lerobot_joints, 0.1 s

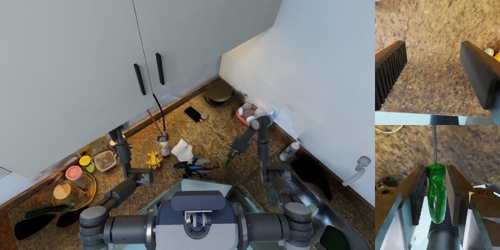R joints -51 79 85 -101 39 140 57, 436 -248 159, -10 22 -97, -50 -85 -15, 19. L joints -129 -105 89 -103 20 146 -32, 446 414 157, -8 -1 -100, 63 -78 -4, 52. Camera -87 35 1383, 53 -1 -85, -2 -100 0
{"right_j1.pos": -51.4, "right_j2.pos": 79.4, "right_j3.pos": 85.2, "right_j4.pos": -101.2, "right_j5.pos": 39.0, "right_j6.pos": 139.8, "right_j7.pos": 56.7, "right_grip.pos": 25, "left_j1.pos": -129.1, "left_j2.pos": -104.6, "left_j3.pos": 89.0, "left_j4.pos": -103.3, "left_j5.pos": 19.6, "left_j6.pos": 146.3, "left_j7.pos": -31.9, "left_grip.pos": 70}

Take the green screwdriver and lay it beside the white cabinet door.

{"right_j1.pos": -49.9, "right_j2.pos": 86.5, "right_j3.pos": 83.8, "right_j4.pos": -102.7, "right_j5.pos": 34.8, "right_j6.pos": 137.9, "right_j7.pos": 64.1, "right_grip.pos": 0, "left_j1.pos": -129.3, "left_j2.pos": -104.6, "left_j3.pos": 89.1, "left_j4.pos": -101.7, "left_j5.pos": 16.8, "left_j6.pos": 144.7, "left_j7.pos": -29.2, "left_grip.pos": 72}
